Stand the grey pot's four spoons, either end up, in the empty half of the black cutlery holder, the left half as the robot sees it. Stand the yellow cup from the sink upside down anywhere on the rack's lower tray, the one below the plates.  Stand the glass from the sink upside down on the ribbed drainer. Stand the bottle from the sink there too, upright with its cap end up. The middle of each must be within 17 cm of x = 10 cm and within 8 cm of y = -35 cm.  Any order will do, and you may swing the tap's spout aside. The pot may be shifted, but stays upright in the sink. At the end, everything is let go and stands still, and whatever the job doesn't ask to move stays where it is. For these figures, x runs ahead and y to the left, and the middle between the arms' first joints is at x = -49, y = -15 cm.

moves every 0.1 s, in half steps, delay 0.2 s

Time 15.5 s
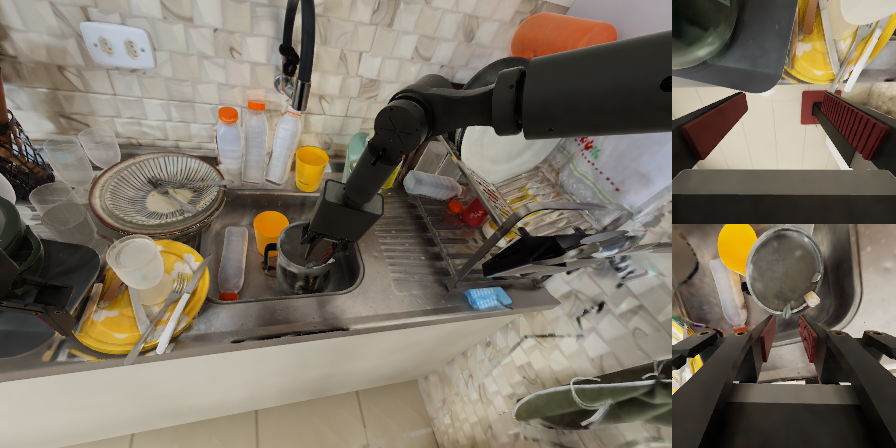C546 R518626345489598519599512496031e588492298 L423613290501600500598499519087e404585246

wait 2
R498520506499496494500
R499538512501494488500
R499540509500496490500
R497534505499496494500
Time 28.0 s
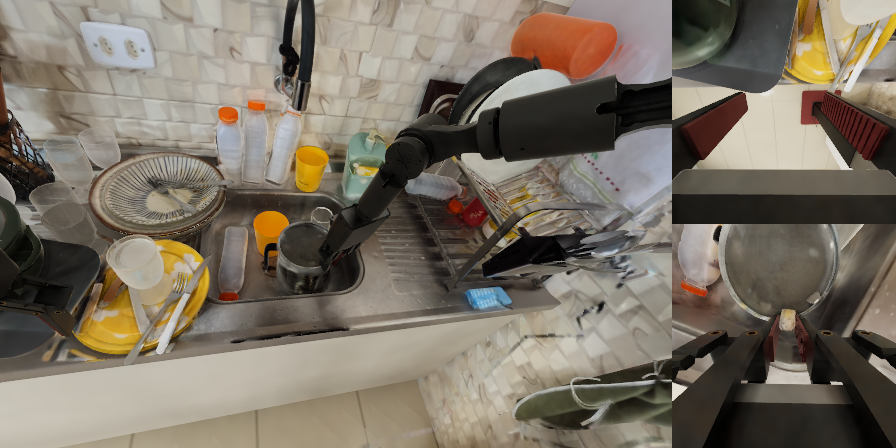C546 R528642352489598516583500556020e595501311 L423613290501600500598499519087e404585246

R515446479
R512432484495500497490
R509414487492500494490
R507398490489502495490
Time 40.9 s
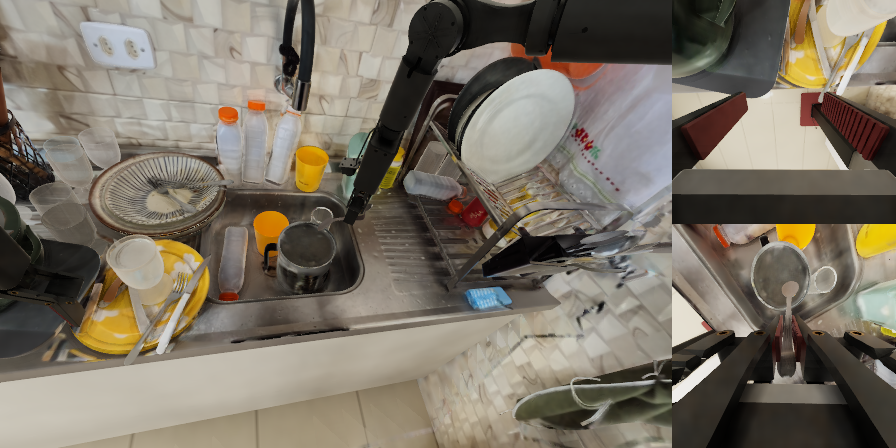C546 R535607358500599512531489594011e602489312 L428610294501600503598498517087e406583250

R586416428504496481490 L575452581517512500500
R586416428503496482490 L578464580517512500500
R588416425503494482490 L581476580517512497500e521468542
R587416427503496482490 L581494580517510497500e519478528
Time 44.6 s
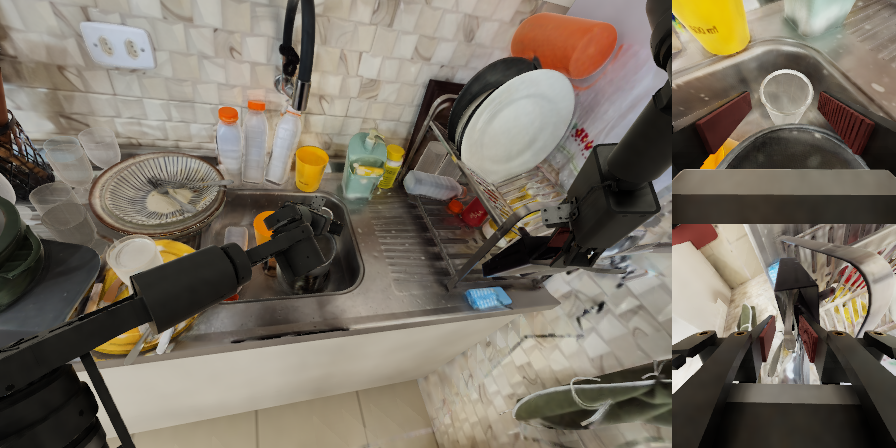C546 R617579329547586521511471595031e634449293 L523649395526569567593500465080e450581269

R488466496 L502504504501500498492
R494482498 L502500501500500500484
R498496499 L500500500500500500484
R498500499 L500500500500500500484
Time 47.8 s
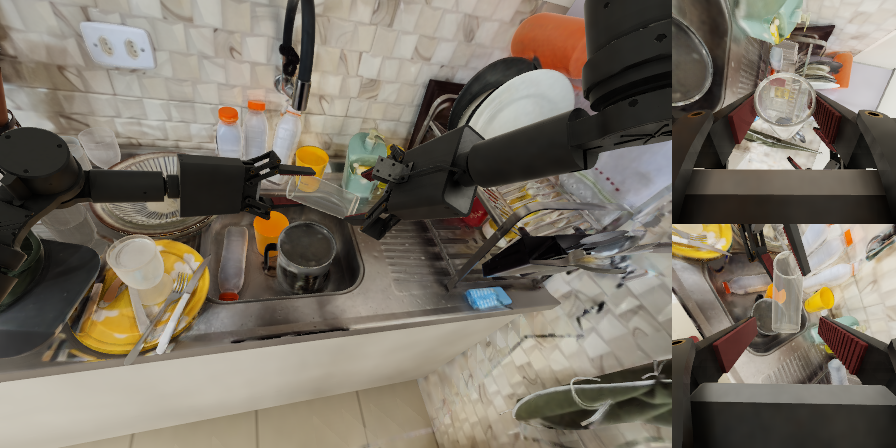C546 R528582346470579554526452584077e610453277 L509593363590516541505404526058e421594247

hold
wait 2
R492516511500502497500
R483534520501504496500
R484542523
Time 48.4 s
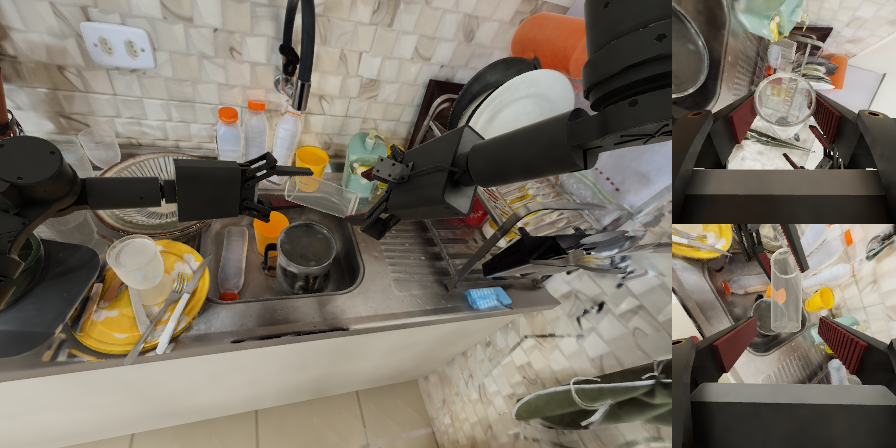C546 R528582347471579554526452584077e609454278 L508593362590514541502404528058e422595246

R488542523
R491536523
R489532522
R493520510498502499492
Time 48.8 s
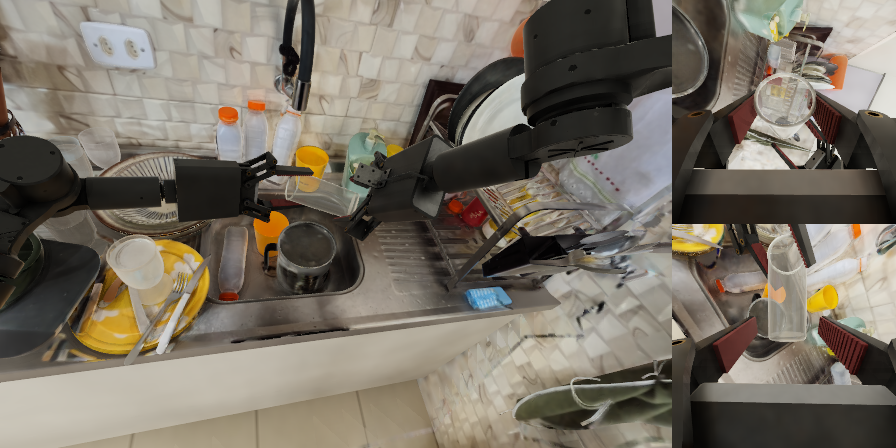C546 R525590352473579555527451583077e603460281 L508593362590514541502404528058e422595246

R499508502498502499492
R502500501500500500484
R500500500500500500484
R500500500500500500484
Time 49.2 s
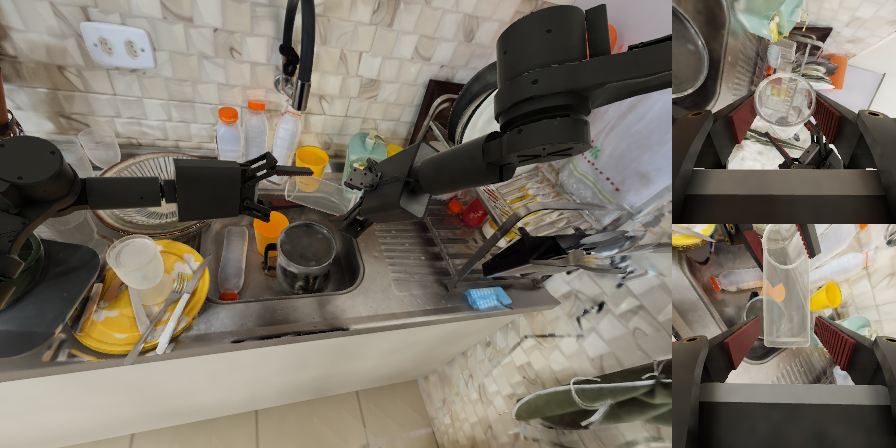C546 R524593354474579555527452583067e601463283 L508593362590514541502404528058e422595246

R500500500500500500484
R500500500500500500484
R500500500500500500492
R500500500500500500492
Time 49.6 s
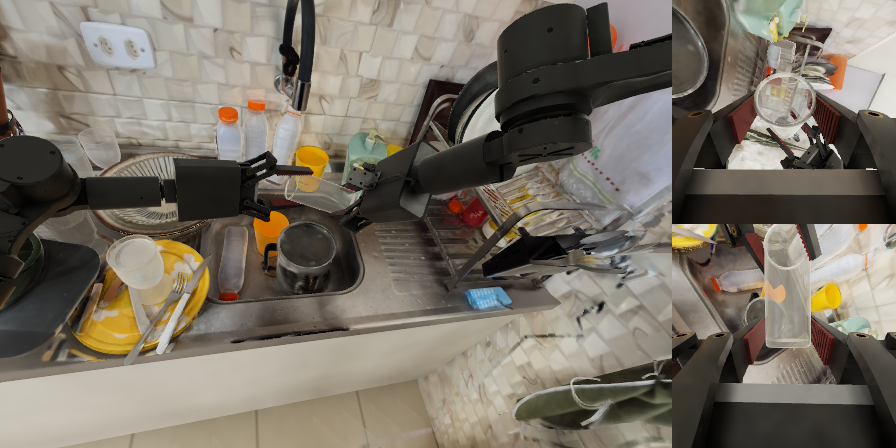C546 R524593354473579555527452583050e601463283 L508593362590514542502404528058e422595246

R500500500500500500492
hold
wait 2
L500498500500500500521
L500498500500500500521
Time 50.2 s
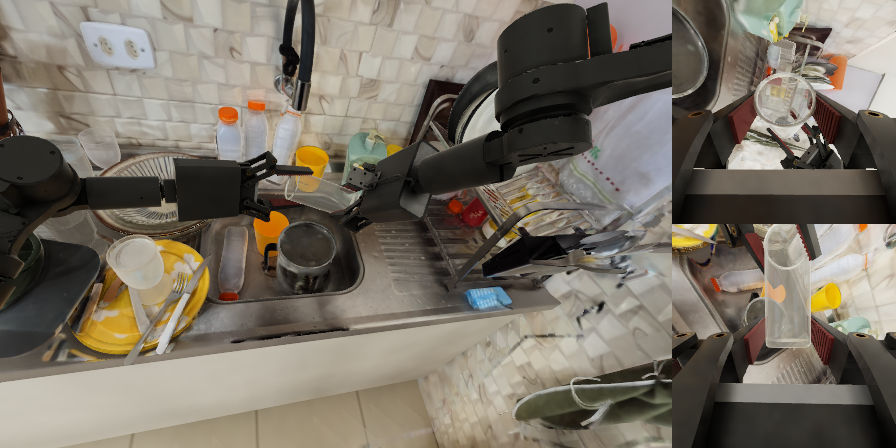C546 R524593354473579555527452583050e601463283 L508593362590514542502404528058e422595246

L500500500500502500518
L500500500500500500506
hold
hold
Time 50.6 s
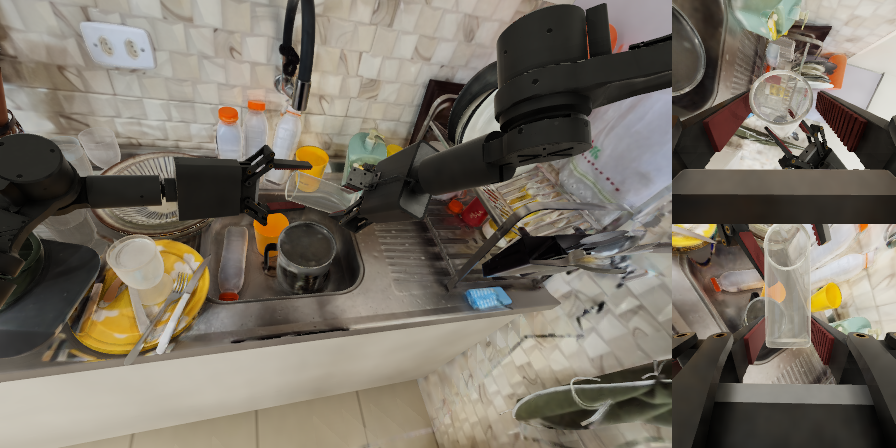C546 R524593354473579555527452583050e601463283 L509592362590513541501404528077e422595246

hold
L475498490
L454494479
R523498492 L442504481500500510500
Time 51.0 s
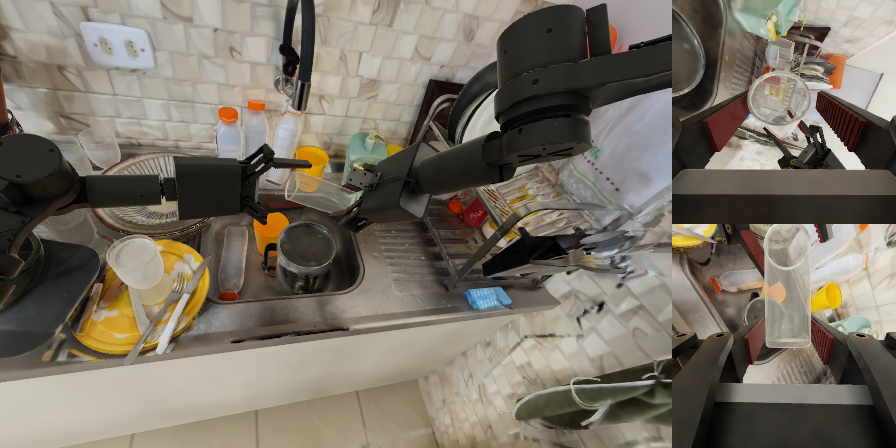C546 R524593354473579555527452583050e601463283 L508592362590513541501404528077e421594245

R546494484 L442514485502500518500
R557502506506488482490 L456534500503500534494
R557510531508476464490 L472552512503498544494
R553518550510472455490 L480556518506498551490
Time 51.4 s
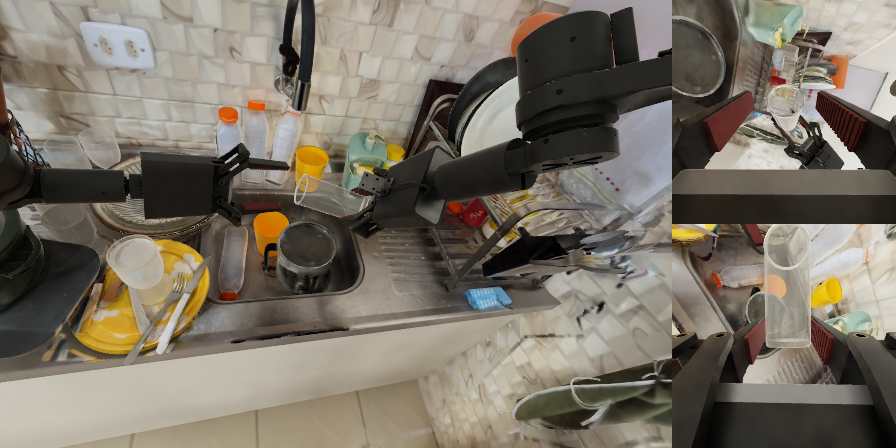C546 R530593352474580555524450583050e602461282 L497594359588522541510405528076e415593243

R551524563512468449490 L480556520506500551494
R547524565511468447490 L480554520506500551492
R548526564512468445490 L480554520506500551494
R545528564512468445490 L480556520507500552491
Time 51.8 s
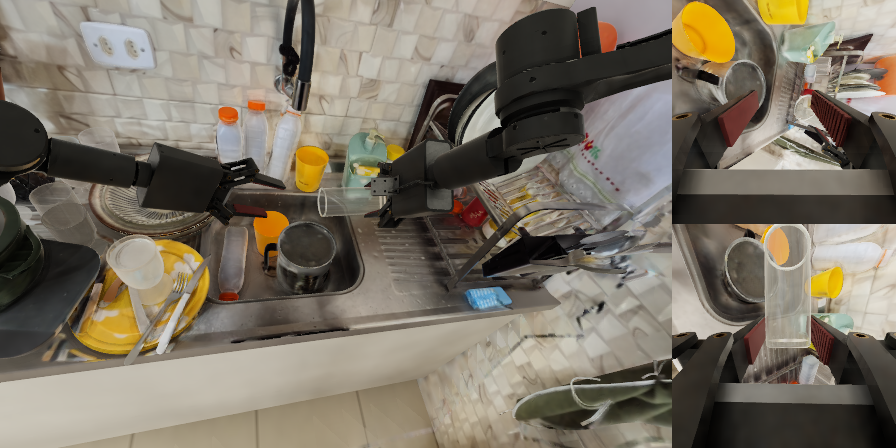C546 R541597363490581558483441579050e603465291 L492606362575550543543414527065e410586248

R545526564513466448490 L482554522506500551495
R547526565513466448490 L482554522506500551492
R550526565513466443490 L482554522506500551494
R547526565513466443490 L483554520506502551491
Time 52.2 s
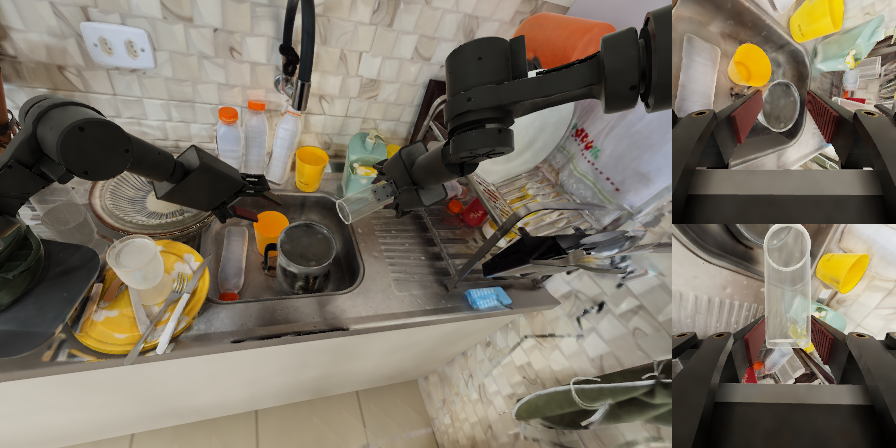C546 R551602377506576565441451564050e598475296 L488618366551573546572435525055e411580256

R547526565514466446490 L486552520506502551494
R547524565514466446490 L483552520506500551491
R548524564514466446490 L486552520504500550495
R535536544510476463490 L490542515502500538494
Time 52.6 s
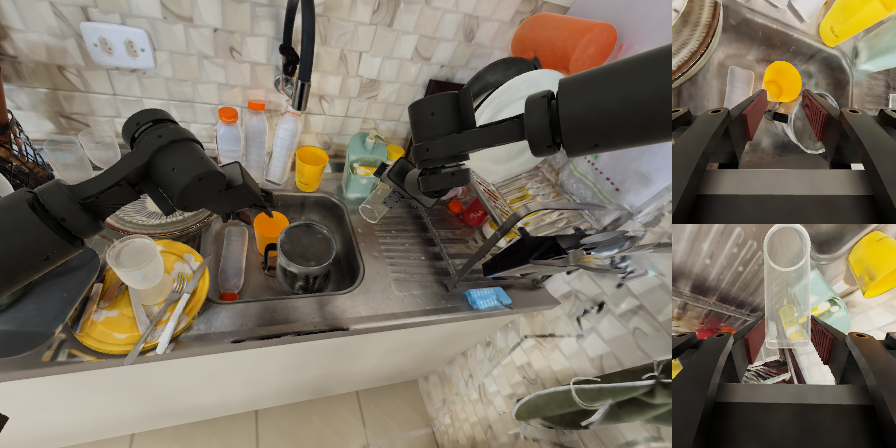C546 R561607392517563575411477539050e591487298 L484630371521585549591465523044e418577265

R520548527505484476490 L496530512505502528500
R509552511502492487490 L499516504502502514500
R503550502 L503504500
R500542500
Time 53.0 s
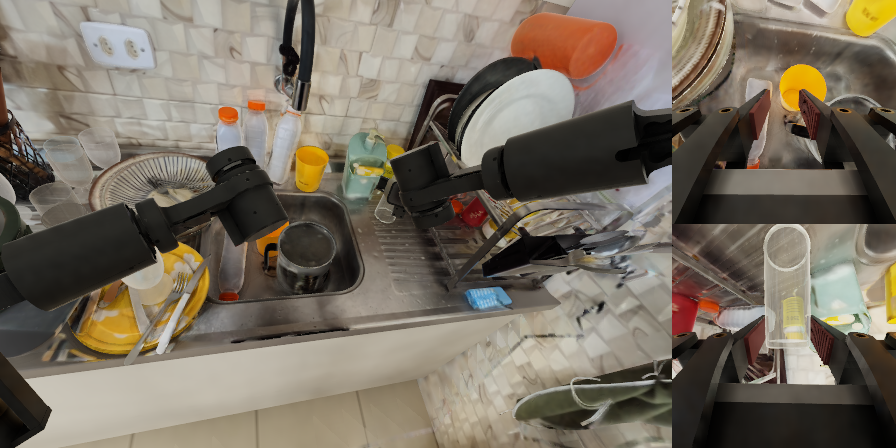C546 R568615400519554582403499523050e587498299 L481638374499586551597488522037e428575270

R500532500
R500516500
hold
hold
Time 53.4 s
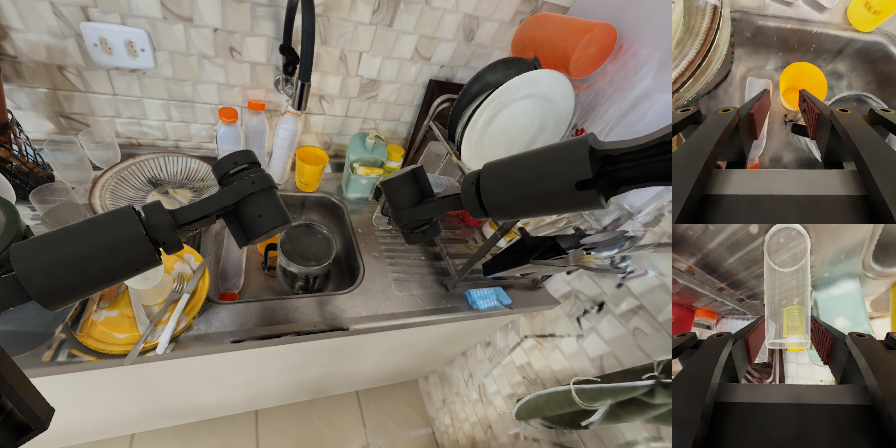C546 R568621401519553582403500523050e585505299 L482638373498586551597489522037e428575271

hold
R500500500500500500528 L496520509500488500500
R500500500500500500528 L493540520498476499500
R500500500500500500522 L496544519497482500500
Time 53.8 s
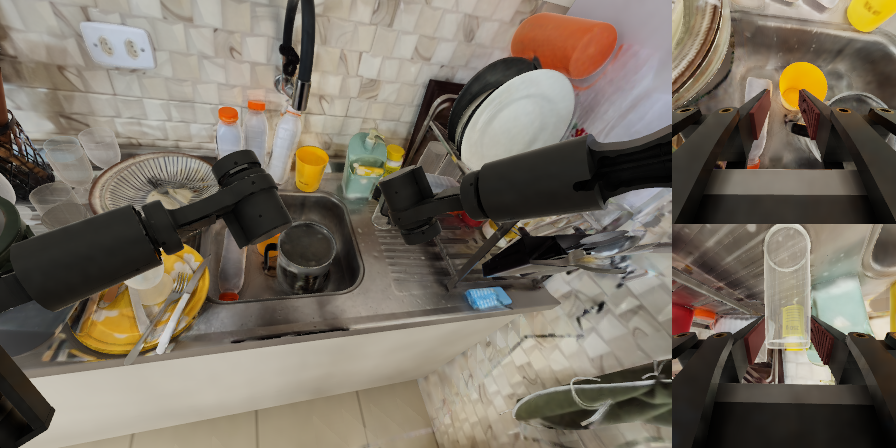C546 R568622401519553583403500523052e585505299 L481639374497586551596489524037e429575271

R500500500500500500505 L499538519500490500500
R496488485 L498536520
R494476471 L498538520
R489466460e501464488 L499534519
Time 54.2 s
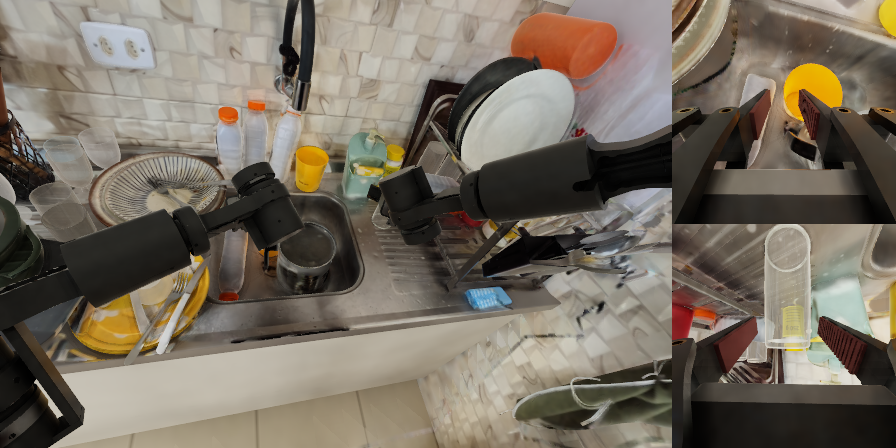C546 R568622400519553582403500523076e585505299 L480648378492587549593488535037e436576272

R488462455e502460487 L498532516
R490468463 L499518509500500500492
R491472471 L499506502499500502492
R496486485 L500500500500500500484
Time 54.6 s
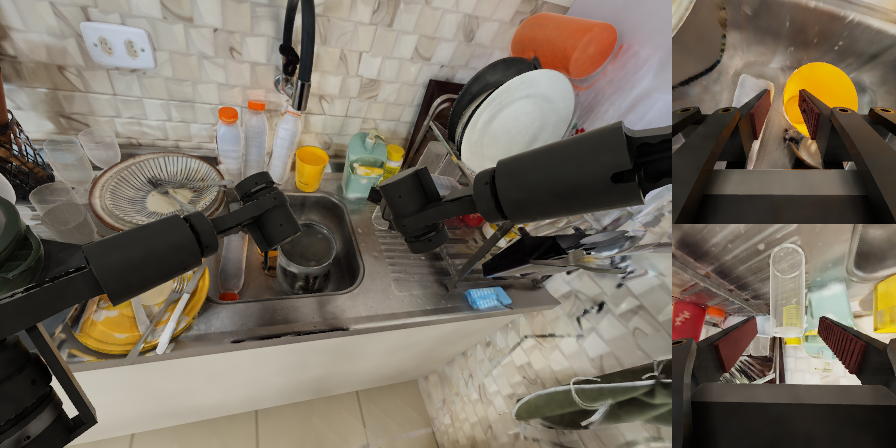C546 R566616392519554582403500523076e585499296 L479654382492586549593488536035e439576272

R498496496 L503500500500500500484
L500500500500502500485
L499498502500500500490
L500500500500500500493
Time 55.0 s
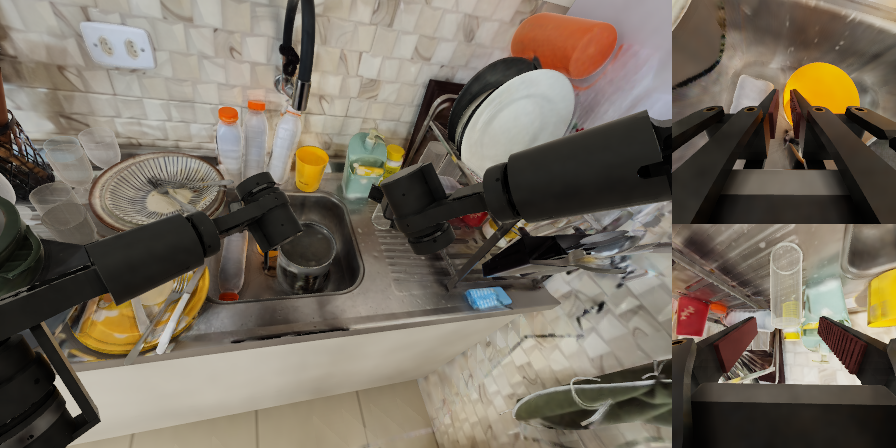C546 R565612390519553583403500522076e585495294 L479654382491586549593489536011e439576273

L502500501500500500495
L500500500500500500495
L501500498500502500496
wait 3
R491496489497508510500 L498476503
R482490480495516524500 L495454507
R472486470491524533500 L497424505
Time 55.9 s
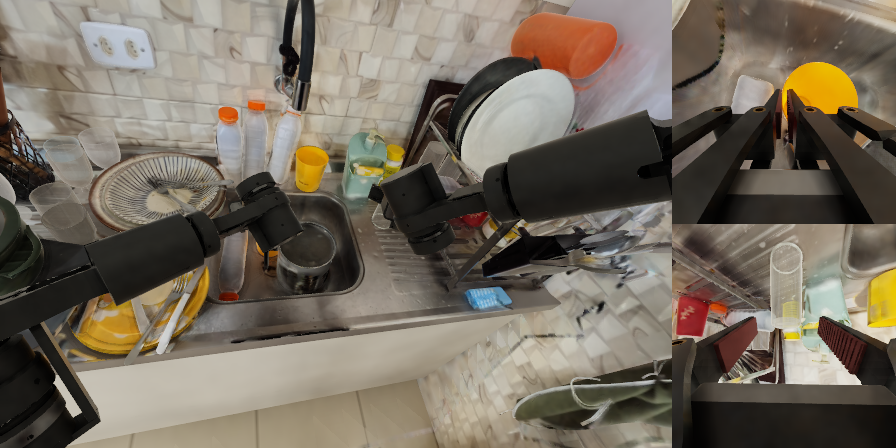C546 R565613389519554582403499524076e585495295 L479654382491587549593489535006e439575273

R466480466489528539500 L500402500
R462478463490530542500 L504386501500500497496
R462476463490532542500 L506378499
R462478460489532543500 L520404490493498478496
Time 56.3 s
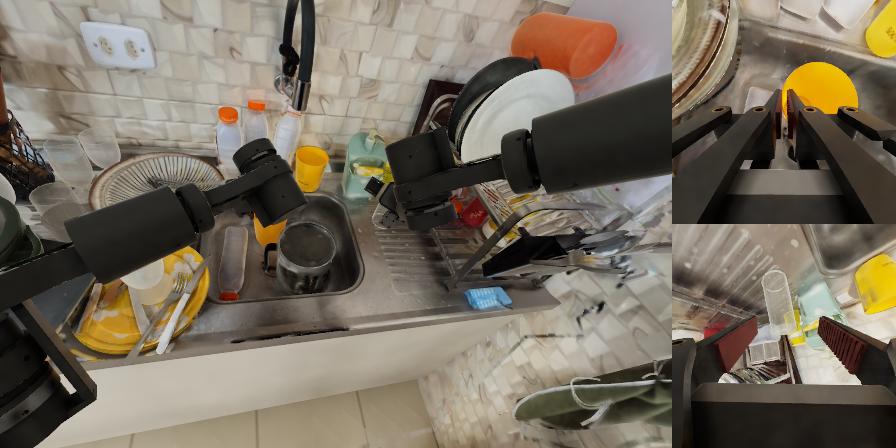C546 R559610382519564575412477542076e588489296 L479638382491587549593490535006e436571276

R462478460489530543500 L532432479487498459496
R461476465490530542505 L539458469482498446496
R462478463490530542505 L548476463479500436496
R461476462490530542506 L547482462479498433496
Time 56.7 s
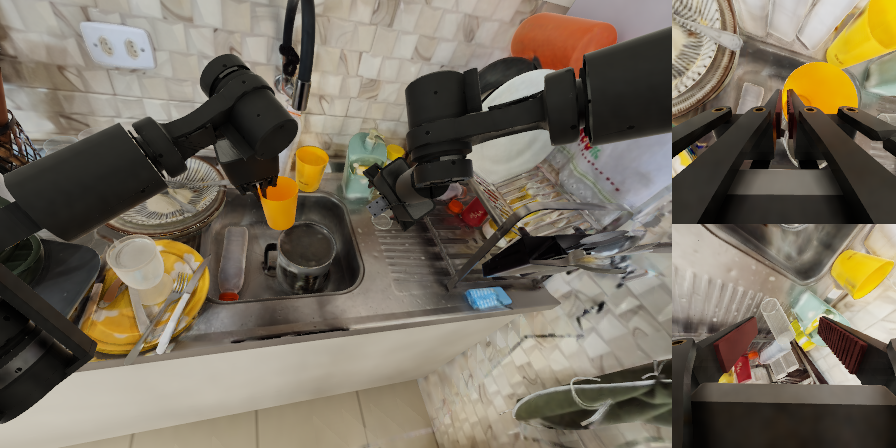C546 R551605374513574565436456563076e593481297 L485620378510590542589473537006e432566278

R464476462490528542500 L545482461479496433496
R462476463490528542500 L546482459476498434496
R462476463488530541500 L546482459476498434496
R462476463490530542500 L547482462476496434496
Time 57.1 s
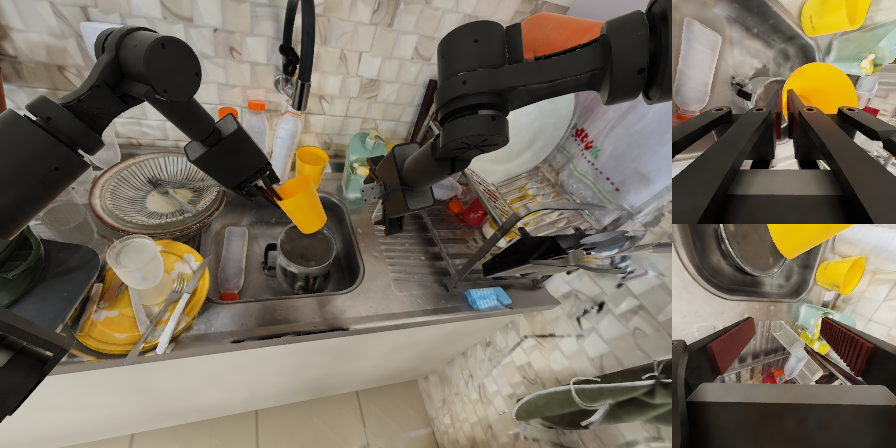C546 R543601366502582558469446578081e599473297 L496615370552580529567440544005e425572273

R462476463490528542500 L548482460476498434496
R462478463491526540505 L545482461478498435496
R466478466491528540505 L543484464477498439496
R474482471492520529500 L531490473483498456496
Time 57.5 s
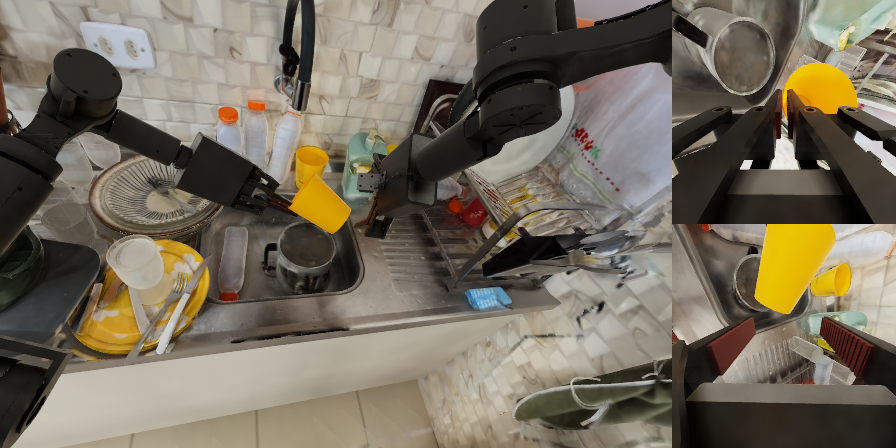C546 R534596358488585552506449586081e604467295 L505611362585550518533424555005e425579267

R482486480496514519500 L522492483488498469496
R490492493497506510500 L511494491494500484496
hold
hold
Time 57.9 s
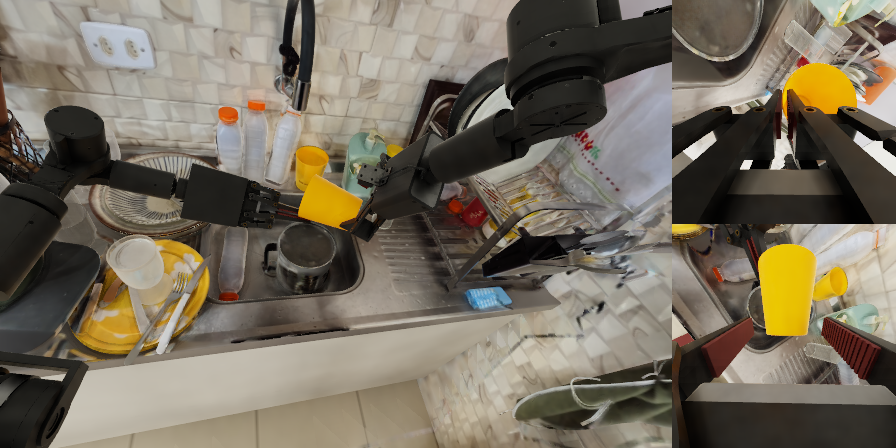C546 R529593353478584550528456585084e607462291 L511609357596525515510424564005e428584264

hold
hold
R500522507502500501500
R502542514502498504500
R500548520
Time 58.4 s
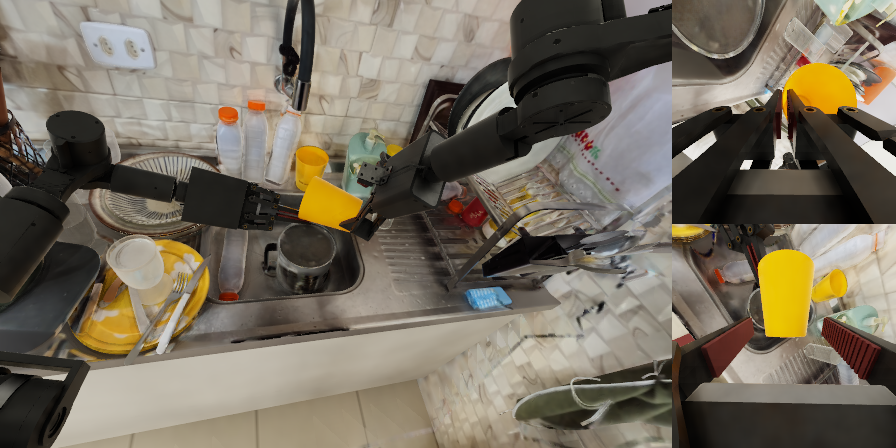C546 R529593353477584550529457586084e607462292 L511609357596524514510424565005e428584264

R494544525
R491540523
R492538521
R493520513502500501494
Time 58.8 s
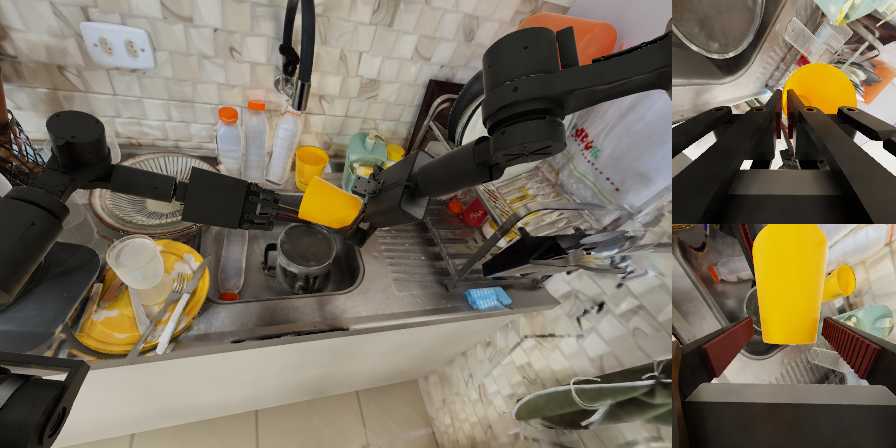C546 R528602357476583550528457586084e603467293 L511609357596524514510424565005e428584264

R498506503500500500494
R500500500501500498488
R503502500500500500488
R500500500500498500488
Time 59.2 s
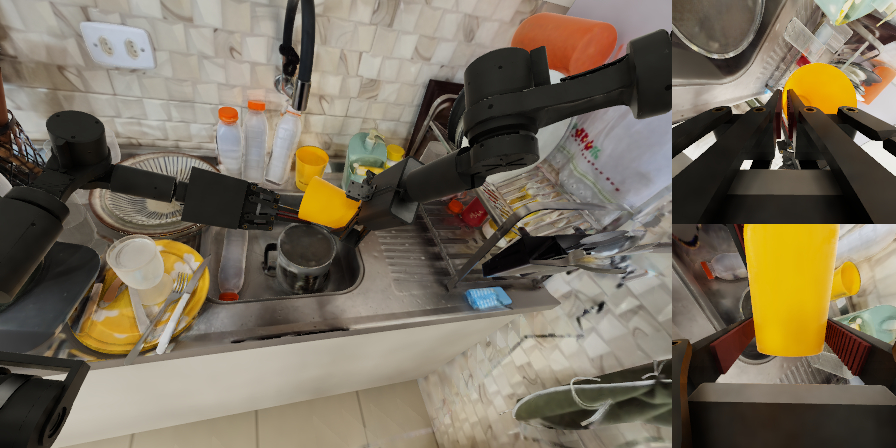C546 R528606359476583550528456585077e601470295 L511609356596524514510424565005e428584264

R499498502500500500488
R500500500500500500494
R498500499500500500494
R500500500500500500494
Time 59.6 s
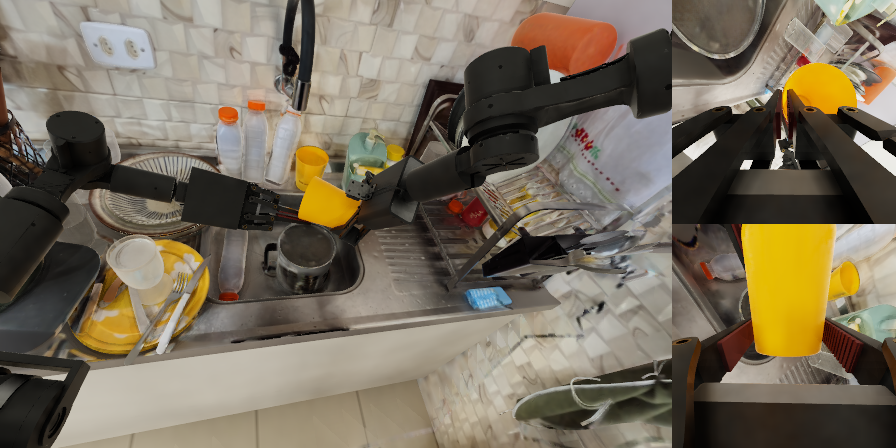C546 R528606359476583550529456585074e601470295 L511609356596525514510424565005e428584264

R502500501500500500504
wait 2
L499500502500500500526
L500500500500500500526
L500500500500500500522
L500502500499500502505
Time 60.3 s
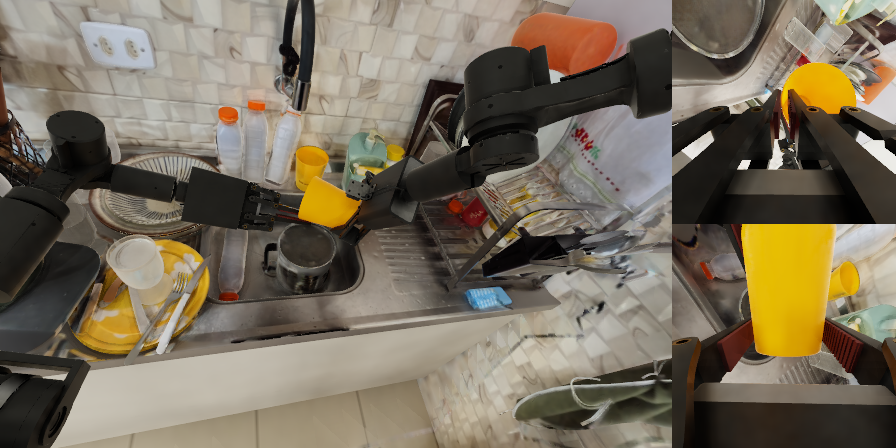C546 R528606359476583550528456585074e601470295 L511609357596524514510424565016e428584264

hold
hold
hold
L475494497
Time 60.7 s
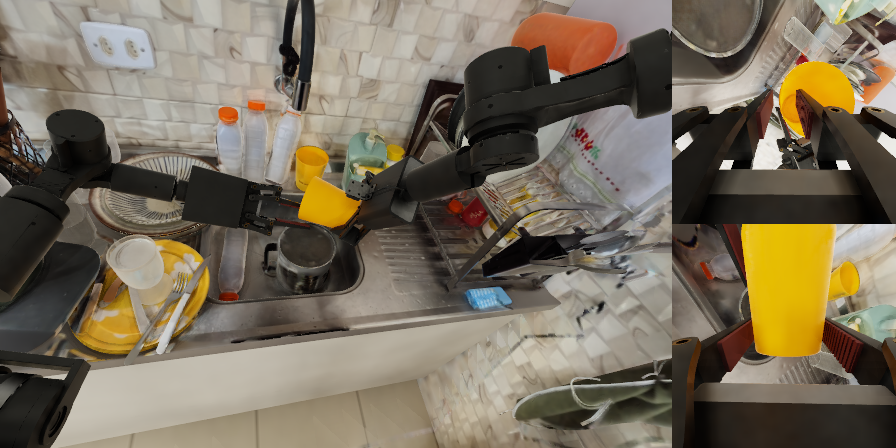C546 R528606359476583550528456585074e601470295 L511609357596524514509424565029e427584264

L451488492
R520500492 L440490491504500508500
R542502486 L438494487506500516500
R562496495501494478500 L453506486511504530508
R571490507500488458500 L470518483514506542508
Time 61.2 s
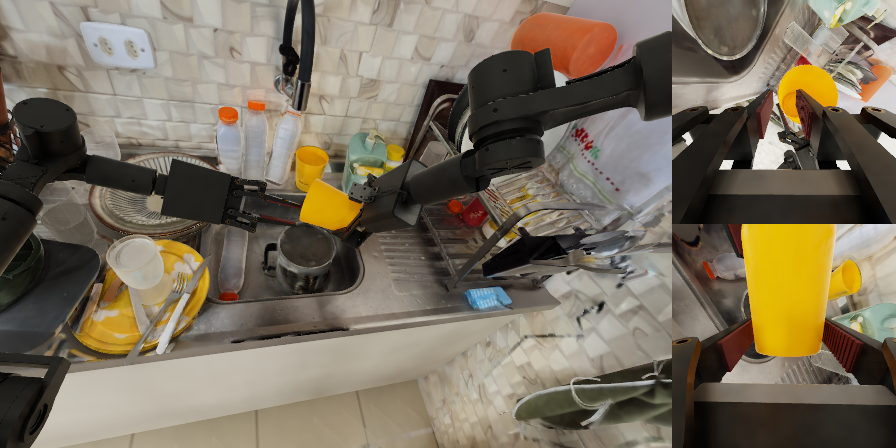C546 R530606358476583550529457586074e601470295 L502606355595527514512424563029e423583263

R568486514498490452500 L478520482515506545512
R570486516496490443500 L483518483518508547509
R572488517497488442500 L481522482518506547512
R570490516497488442500 L480520483516506546508
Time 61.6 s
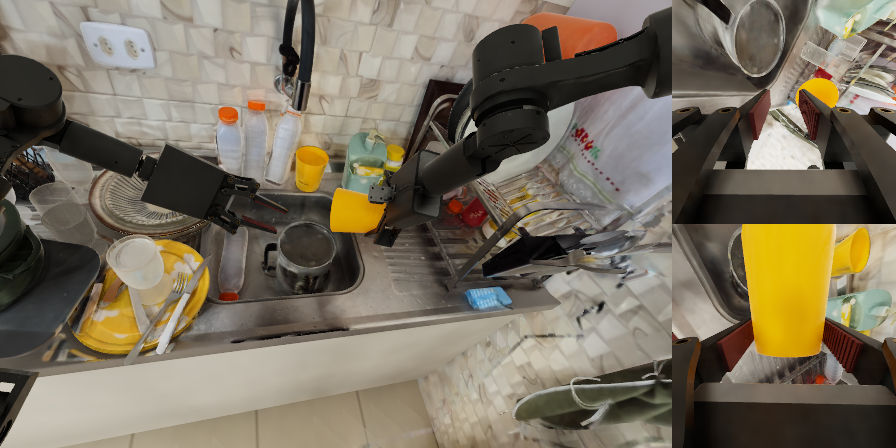C546 R546604360499587549504451587074e603470298 L496610352584552515537425555038e418582261

R573494518499488440500 L481520482515508548511
R573500518499486440500 L480520483518508547508
R579510520499486440500 L480518483518508547512
R584516523500486441500 L480518483515506548508
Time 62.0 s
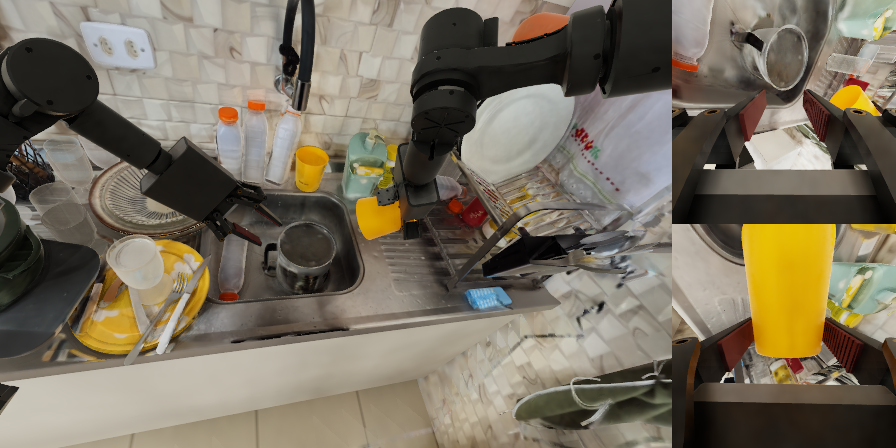C546 R561602364532581549473458587074e595482299 L492614348562576519563437545049e415579262

R587522526499486440500 L480520483515506548511
R590528525500486438500 L483518483516508546508
R586532524501486444500 L483518483516508546512
R578530521498488447500 L483516483516508546509
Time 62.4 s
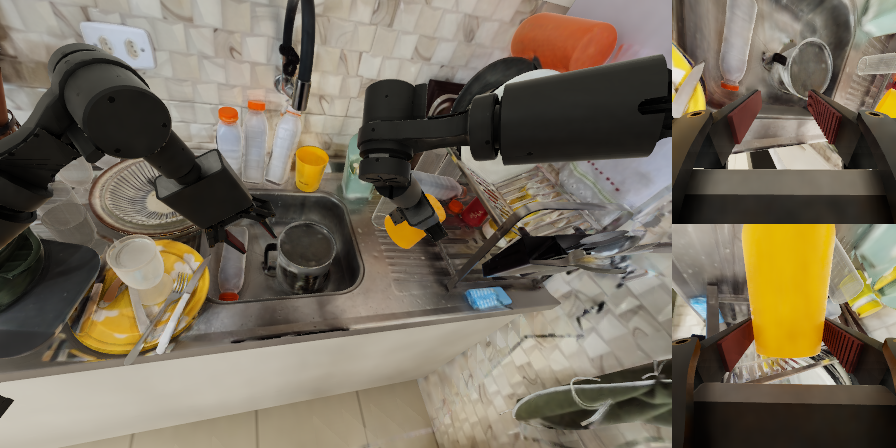C546 R580605369558561554448477582074e585499297 L487619344534590526583458536060e416577264

R558522515499492460500 L484516484516508546511
R539516511500494476500 L484516484516508546508
R519508504501496488500 L489510487513506537509
R506502502 L493508490509504526506
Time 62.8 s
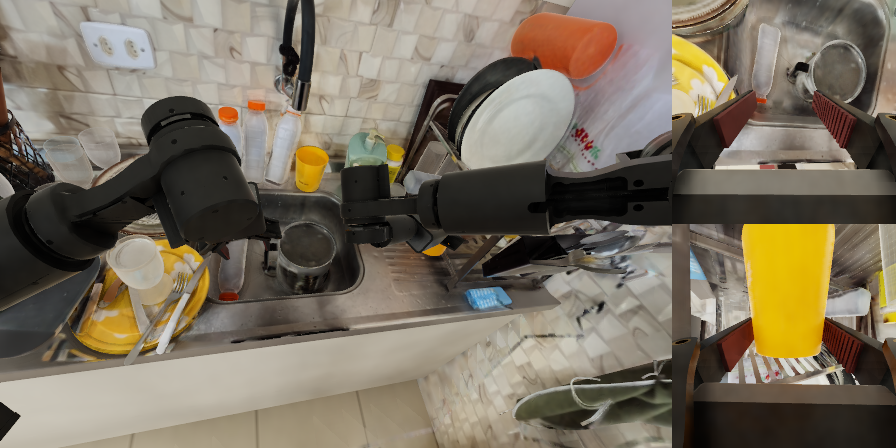C546 R594611373571539559437498578074e581517297 L483623341503593536595486529071e421575268

L496504495505502513500
hold
hold
hold
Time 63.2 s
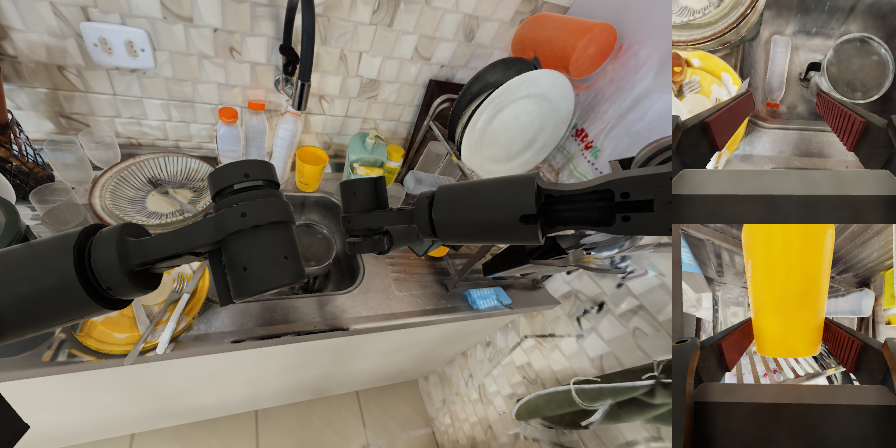C546 R596611374571537560436499577074e581519297 L481624339489590541597500526076e425574270

hold
R522500513
R545502527
R563502540
R570504543
R569506542
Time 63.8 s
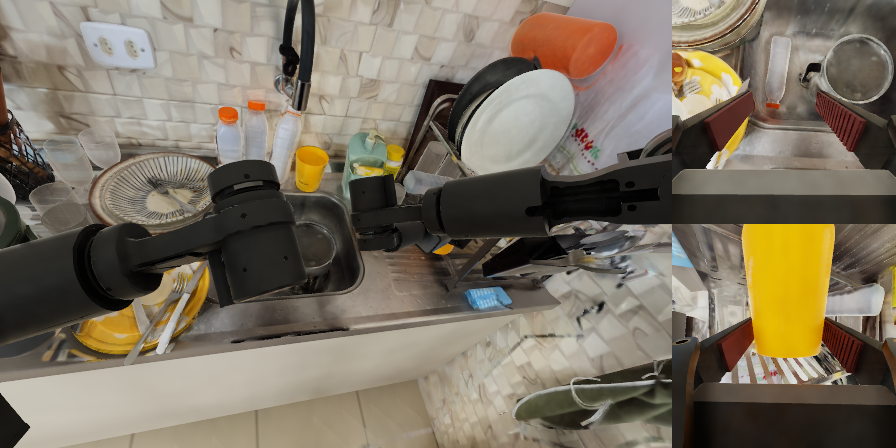C546 R601612377571537560436499577074e583517300 L481624339489590541597500526076e425574270

R564510538
R550520530
R536528521
R519528511
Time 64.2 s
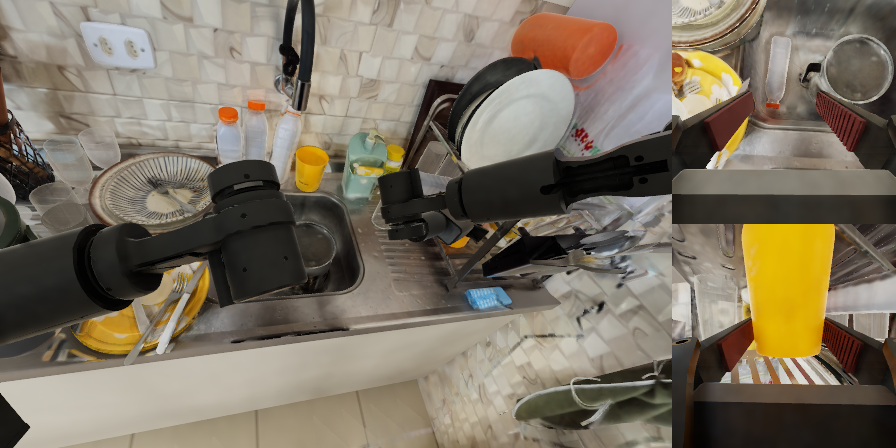C546 R614613386571537560436499577074e588515306 L481624339489590542597500526076e425574270

R508528503
R502518501
R502506501
hold
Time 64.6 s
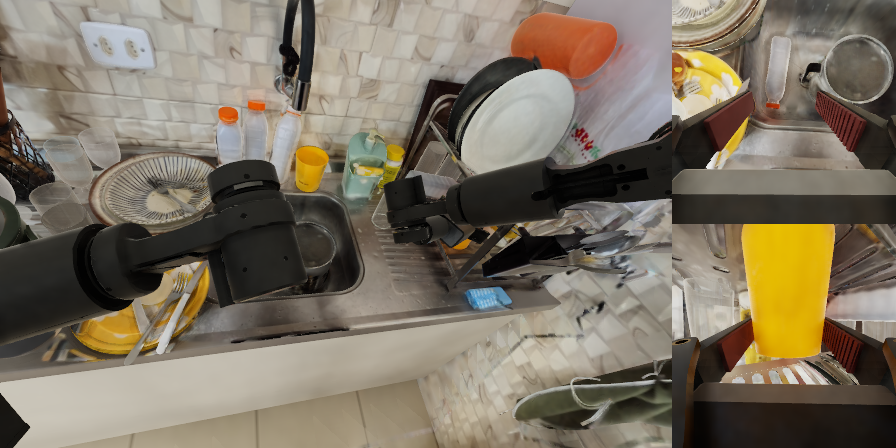C546 R618618388571536560436499577074e589518308 L481624339489590542597500526076e425574270

hold
R498502499500500500514
R498502499500500500513
R500502500500500500510
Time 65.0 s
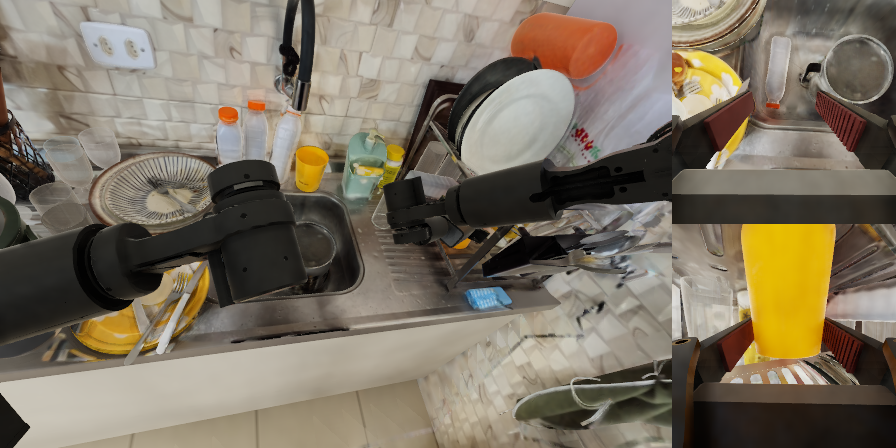C546 R619618388572536560436499577075e589519308 L481624339489590542597500526076e425574270

hold
hold
hold
hold
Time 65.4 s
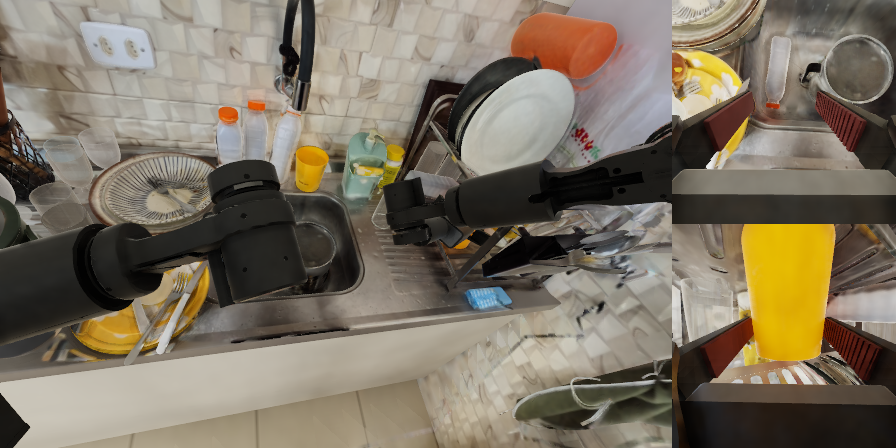C546 R619619388571536560436499577084e589519307 L481624339489590542597500526076e425574270

R483494486
R467488471
R453484466
R444480468
R432472471
R423466474
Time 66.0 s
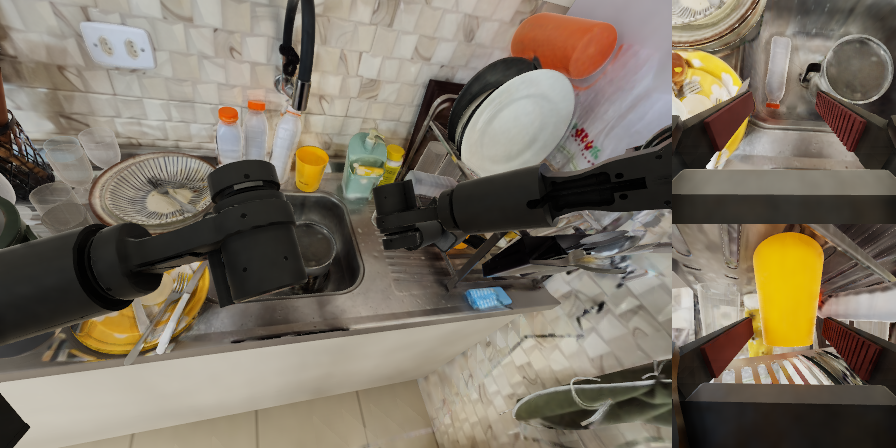C546 R612616383572536560436500577084e586519304 L481624339489590542597500526076e425574270

R425460474498500503500
R430456470495500507500
R436438462490500515500 L493514520501504506500
R442422451483500520500 L485526538502506511500
